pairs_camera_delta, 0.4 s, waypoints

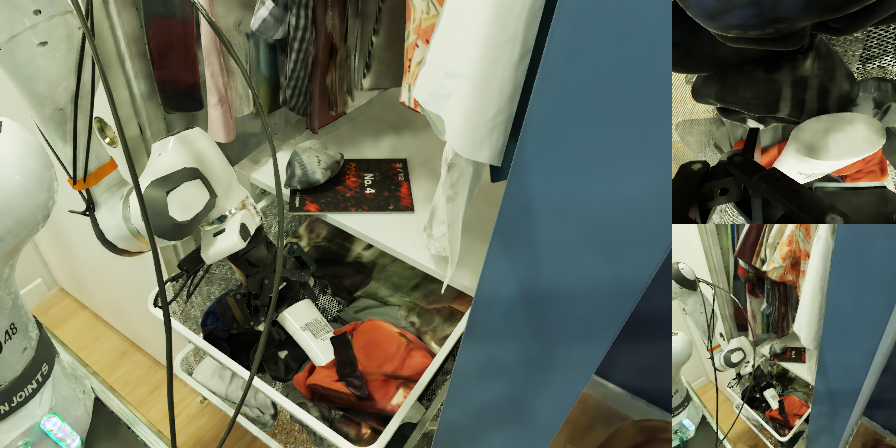R -65 154 918, 48 82 31, 65 -57 50, 88. Camera 653, 0 -71 -70

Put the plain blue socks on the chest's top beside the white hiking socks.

position x=-13 y=-12 z=-5 rotation rx=+0.8 ry=-0.4 rz=+1.0
